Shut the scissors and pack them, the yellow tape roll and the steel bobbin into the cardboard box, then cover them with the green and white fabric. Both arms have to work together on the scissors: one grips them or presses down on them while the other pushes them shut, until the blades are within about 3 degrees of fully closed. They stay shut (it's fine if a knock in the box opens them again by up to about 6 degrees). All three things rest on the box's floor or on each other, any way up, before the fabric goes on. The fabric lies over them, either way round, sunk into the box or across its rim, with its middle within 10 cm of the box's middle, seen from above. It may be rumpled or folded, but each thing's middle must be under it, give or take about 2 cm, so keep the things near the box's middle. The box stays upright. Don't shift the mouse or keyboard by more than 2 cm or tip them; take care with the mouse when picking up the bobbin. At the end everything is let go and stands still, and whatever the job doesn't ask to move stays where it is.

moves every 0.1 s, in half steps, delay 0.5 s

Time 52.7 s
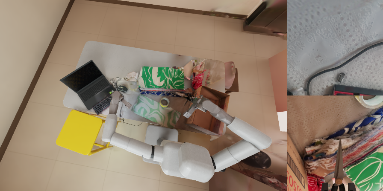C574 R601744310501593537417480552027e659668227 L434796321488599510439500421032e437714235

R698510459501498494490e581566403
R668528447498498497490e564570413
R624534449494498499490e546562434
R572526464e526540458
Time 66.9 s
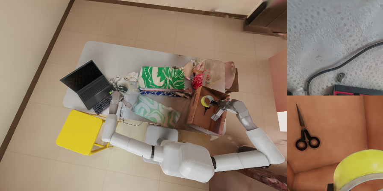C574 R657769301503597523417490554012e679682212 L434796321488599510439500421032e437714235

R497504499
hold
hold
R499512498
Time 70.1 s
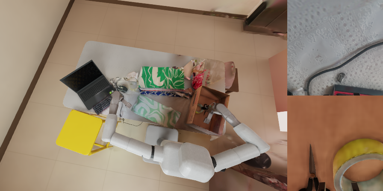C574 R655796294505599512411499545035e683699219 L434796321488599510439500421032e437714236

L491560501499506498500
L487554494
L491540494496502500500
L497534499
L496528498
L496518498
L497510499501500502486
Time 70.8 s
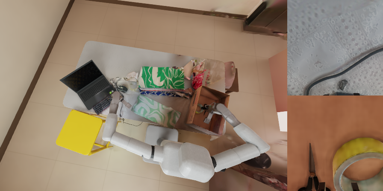C574 R655795294505599512411499545035e683699219 L433804321489599510437501423032e438715237

L499508498501500502486
L501508494500500500481
L502508496499500498488
L501506497499500498484
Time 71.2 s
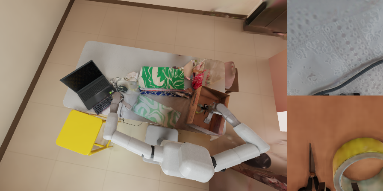C574 R655795294505599512411499545035e683699219 L433808322489599509436500423031e439715239

L501504497498500501488
L501504497498500501489
L501504497500500500489
L501504497500500500489
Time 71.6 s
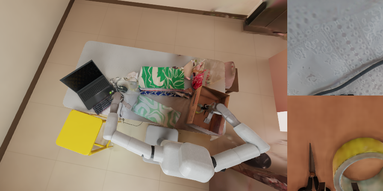C574 R655795294505599512411499545035e683699219 L433809322489599510436501423012e439715239

L501458497
L501414497
L501428509
L502470511
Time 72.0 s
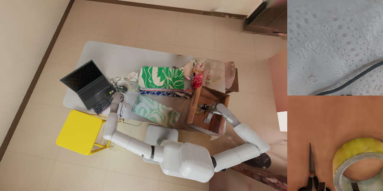C574 R655795294505599512411499545035e683699219 L433809322489599510436500423012e438715238

L500496500
hold
hold
hold
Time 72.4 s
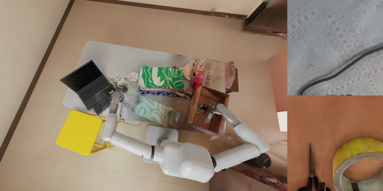C574 R655795294505599512411499545035e683699219 L433799321488599509436500423012e438714237

hold
L529494501499498498490
L559490503498496497490
L575488507
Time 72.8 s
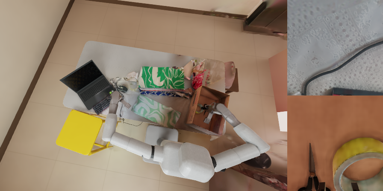C574 R655795294505599512411499545035e683699219 L434798321489599509437500423012e438714236

L577488506500498496490
L578490504500496496490
L574490506498496497490
L577492502498496497490
L577494502500494496490
L577496499499494494490
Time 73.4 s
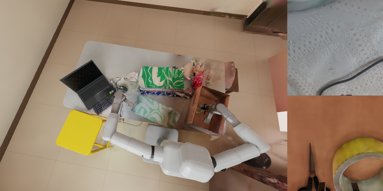C574 R655795294505599512411499545035e683699219 L445797321491599508439501421012e438713238

L577498499497494495490e513482525
L576502497497492495490e517480527
L573502497497492495490
L546500498
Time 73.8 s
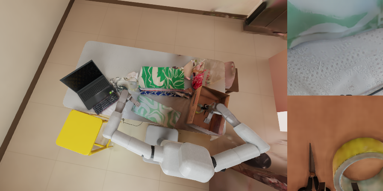C574 R655795294505599512411499545035e683699219 L462795322494600506443502418012e440712242

L548502498500496496490
L562504497499492494490
L577506495496492493490e521480530
L576506493496490493490e525478532
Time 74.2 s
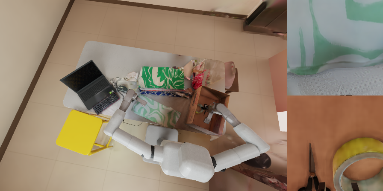C574 R655795294505599512411499545035e683699219 L475795321498600504448502414012e442710245

L571504496498490497490
L572504495499492494490
L576506493497492492490
L576506493496490493490
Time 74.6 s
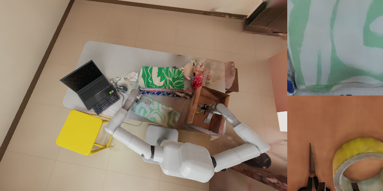C574 R655795294505599512411499545035e683699219 L488795320503600502453503412012e445709249

L577506495497492495490e533484534
L577506495497492495490e535482533
L571504493497492495490
L572504495499490494490
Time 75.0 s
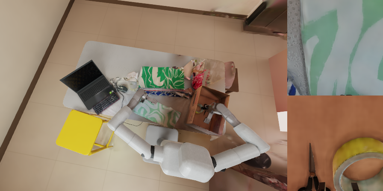C574 R655795294505599512411499545035e683699219 L502796319507600501461504408012e450707255

L574506494497490492490
L576508493496492493490
L574508494496490493490e537500529
L576506493497490495490e539500528
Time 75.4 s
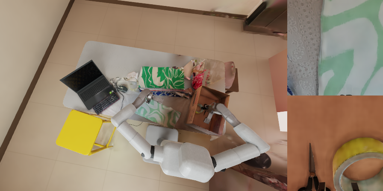C574 R655795294505599512411499545035e683699219 L517796318512599499467503406012e456705261

L571506493497492495490
L576506493497492492490
L575508496497490492490
L574508494497490495490
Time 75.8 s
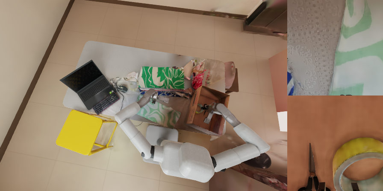C574 R655795294505599512411499545035e683699219 L533797317519598498475503403012e462706266

L570508494497490495490
L571512496499492494490
L570516499497494495490
L557516497498496497490
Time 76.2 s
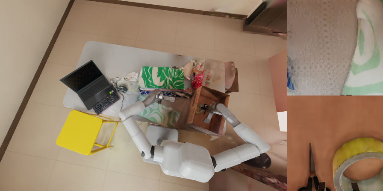C574 R655795294505599512411499545035e683699219 L549798316524597498483502401012e470708272

L546516502499496498490
L540518503
L537518503499498498490
L529514501
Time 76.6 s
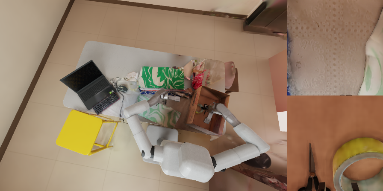C574 R655795294505599512411499545035e683699219 L563800316528596497489501401012e477712275

L517510501
L512512500
L507516500
L506516499499498498490
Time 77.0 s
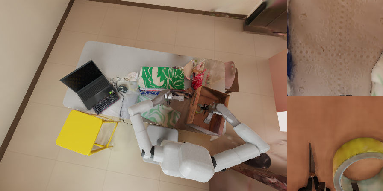C574 R655795294505599512411499545035e683699219 L570802316529596498490500400011e483715278

L507516500
L507514500
L506510499
L503508498
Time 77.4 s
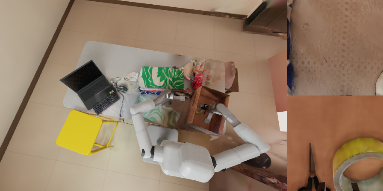C574 R655795294505599512411499545035e683699219 L572804317529596498491500400011e485716278

L502510499
L502508499
L502506499
L500504500
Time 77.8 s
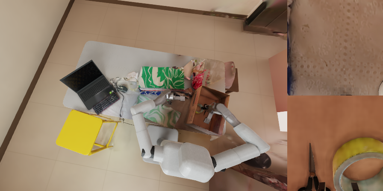C574 R655795294505599512411499545035e683699219 L573806317530595498492500400011e486718279

hold
hold
hold
hold
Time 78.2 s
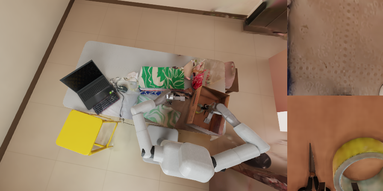C574 R655795294505599512411499545035e683699219 L574807317530595497492500400011e486719279

L500502500501500502514
L500502500500500500514
L499500498500500500511
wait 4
L498464501
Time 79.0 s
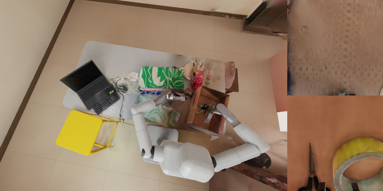C574 R655795294505599512411499545035e683699219 L574808316530595498491500400023e486718279

L496428500501502502500
L474430504507516503500
L452454502512530504500
L433478499513532506500
L435484498512532504500
L437486497512532504500
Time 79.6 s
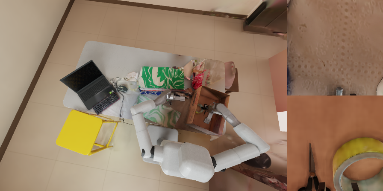C574 R655795294505599512411499545035e683699219 L573802316529596497491500400023e484716278

L440488498510530505500
L441490497510530505500
L442490498513530506500
L440492498513530506500
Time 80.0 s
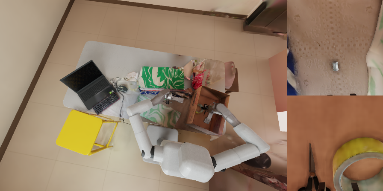C574 R655795294505599512411499545035e683699219 L560795316525597500466509406023e477707275

L439494496510532505500
L436498495510532505500
L434498496513532506500
L433500495513534506506
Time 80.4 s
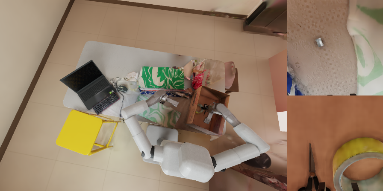C574 R655795294505599512411499545035e683699219 L549793316522598503446515417023e468703270

L430502494513536506506
L431504496513534506506
L431504496512534504500
L436504495512534504500
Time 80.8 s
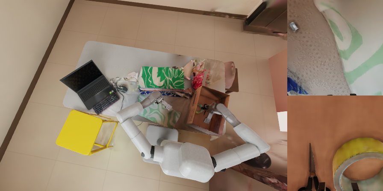C574 R655795294505599512411499545035e683699219 L536793316519598508427519434024e460702264

L436506495510532505500
L437506494510532505505
L437506497512530504505
L439504496512530504505
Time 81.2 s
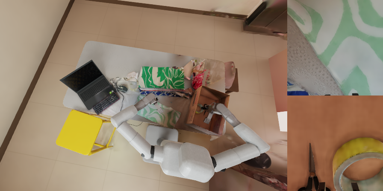C574 R655795294505599512411499545035e683699219 L522793315517598513412521458030e451702256

L437504494512532504500
L439506496512532504500
L437506494510530505500
L437506494510530505505
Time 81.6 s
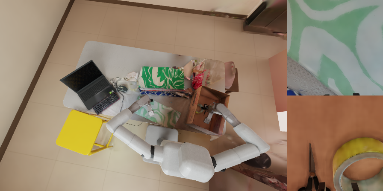C574 R655795294505599512411499545035e683699219 L509795315517597517404520482034e444705247

L437504497512530504505
L464502499507518503500
L469502496506514501500
L466502498507520503500
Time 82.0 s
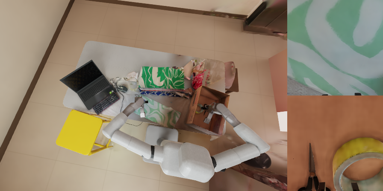C574 R655795294505599512411499545035e683699219 L498796314517596521401517504036e439708240

L459506495506518501500
L477502498503510501500
L482502497503506501500
L483502499504510502500
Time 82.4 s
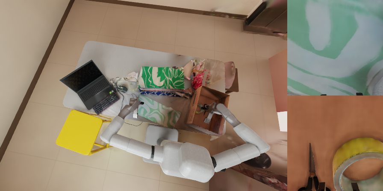C574 R655795294505599512411499545035e683699219 L489796314518595525403513523040e436711232

L480502498504510502500
L483500499503508501500
L486500500503506501500
L486500500501504502500
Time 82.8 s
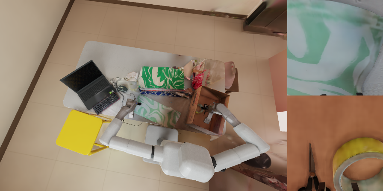C574 R655795294505599512411499545035e683699219 L482797314520594527406510533040e435713228

L487500498501506502500
L486502500503506501500
L490502499
L496500500500500500505
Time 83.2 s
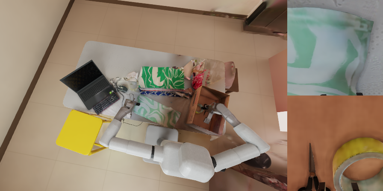C574 R655795294505599512411499545035e683699219 L480797313520594528408509539040e434714226

hold
hold
hold
hold
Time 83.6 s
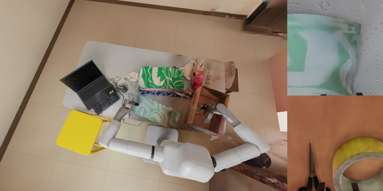C574 R655795294505599512411499545035e683699219 L477798313521594528410508542041e434714225

R501478528506496499500e496494505
R497416601522484493500e481474526
R484332679540472489500e457448548
R461260713551464487500e438428560
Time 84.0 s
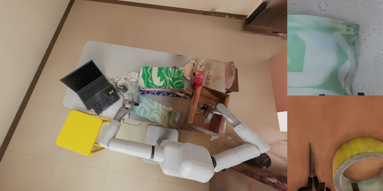C574 R655795294505599513410499544035e682697221 L477798313521594528410507542045e434714225

R468338631532478492500e458452535
R457334605528480492500e455452530
R446324595527476490500e446450531
R442332581527482495500e453454522
R474426530512494497500e479480508
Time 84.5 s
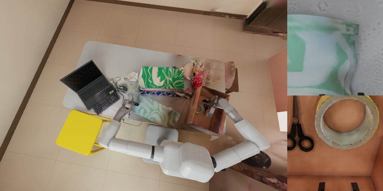C574 R652768322507593535404497527035e677692226 L477798313521594528410507542045e434714225

R497484507
hold
hold
hold
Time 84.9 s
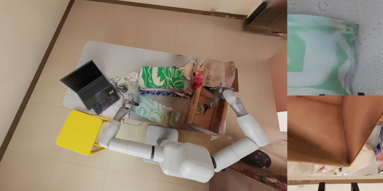C574 R642735341505585553401498513035e668683232 L477798313521594528410507542045e434714225

R482518504498500501500e493504511
R430564513492500503500e470514540
R363630507482500504500e439530573
R307690486473500505500e412552597
R277728445465500505500e393574600
R358650450475498501500e429554561
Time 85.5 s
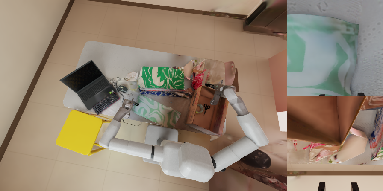C574 R639736342506585553401498514035e663683237 L477798313521594528410507542045e434714225

R361646424472500501500e426560551
R345656399469508503500e411572551
R324668362462502503500e404580546
R394606398475500501500e438554525
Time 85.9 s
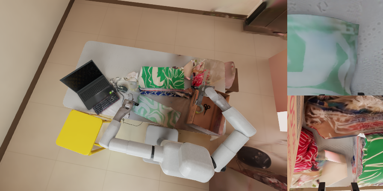C574 R605769338503592538401497516035e650691249 L477798313521594528410507542045e434714225

R456544456491500501500e475524509
R494512490
hold
hold
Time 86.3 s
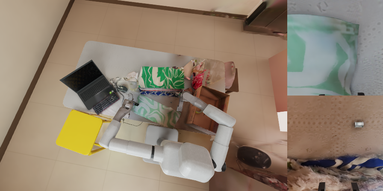C574 R577796319503598519402500520035e636701258 L477798313521594528410507542045e434714225

hold
hold
R503514501497498499500
R503524505497496499500
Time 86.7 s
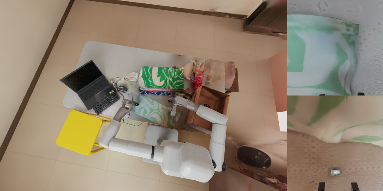C574 R574799316503599517402500520035e632705260 L477798313521594528410507542045e434714225

R504528507500496500500
R503528505500496500500
R502518503
R501516502
R500518500
R502518499
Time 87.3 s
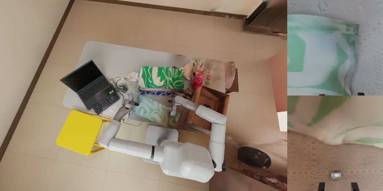C574 R574803316503599516402500518035e631707260 L477798313521594528410507542045e434714225

R500516500
R498512501
R499510498500500500485
R500506500500500500485
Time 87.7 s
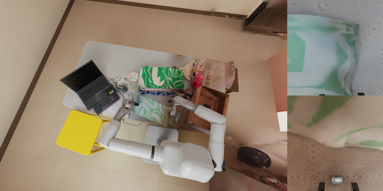C574 R574806317503599516401500517036e630709260 L477798313521594528410507542045e434714225

R501508497498498501479
R499506498498498501487
R501506497500500500484
R502504499500502500487e504512500
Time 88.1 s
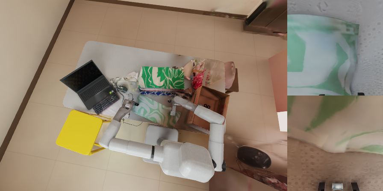C574 R574808317503599516402500517027e630710261 L477798313521594528410507542045e434714225

R501504497500500500488e504512500
R501504497498500501488
R501504497
R501492497
